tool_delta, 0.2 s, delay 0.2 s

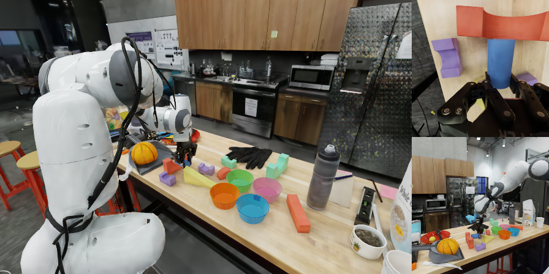R -118 545 819, -1 100 2, 72 -1 70, 37. Camera 611, -2 44 90, 100 4 0

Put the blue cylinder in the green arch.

R448539416501498501463
